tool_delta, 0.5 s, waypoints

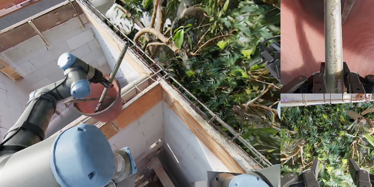R 391 440 344, 5 89 46, -55 -36 75, 51. L -274 674 509, 28 93 25, -65 0 76, 28. Camera 861, -11 84 53, 99 13 0

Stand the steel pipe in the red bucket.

R500500500500500500499 L502500506500500500472
